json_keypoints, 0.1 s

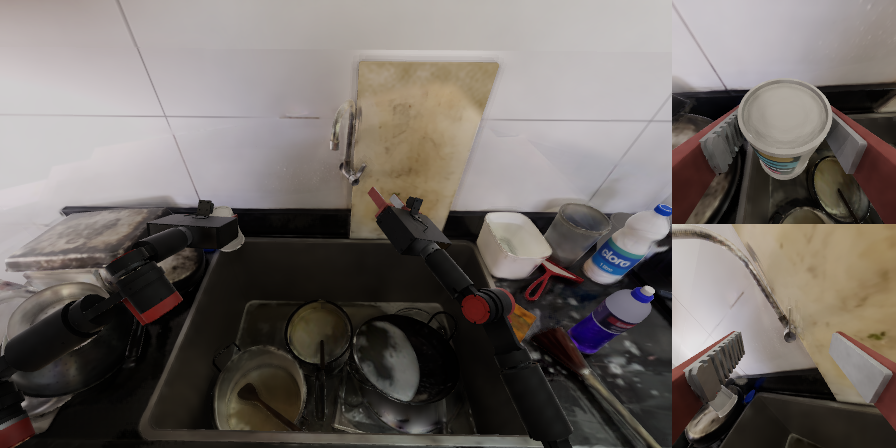R 621 -110 263, 90 43 9, 41 -73 -55, 70. L 618 273 199, 86 -7 -51, -8 -100 0, 55. Base. Head 0 44. Camera 105 0 671, 72 0 -69, 0 -100 0
{"right": {"points": [513.2, -162.1, 252.1, 602.8, -77.7, 287.6, 639.2, -143.2, 238.6]}, "left": {"points": [514.7, 282.3, 259.4, 614.7, 236.2, 198.9, 621.0, 310.6, 198.7]}, "base": [0.0, 0.0, 0.000], "head": [0.000, 0.767]}

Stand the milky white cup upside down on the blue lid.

{"right": {"points": [513.0, -161.9, 252.0, 602.5, -77.5, 287.8, 639.1, -143.2, 238.5]}, "left": {"points": [514.8, 282.2, 259.3, 615.1, 238.7, 198.8, 620.9, 307.9, 198.6]}, "base": [7.0, 1.2, 0.000], "head": [0.000, 0.766]}
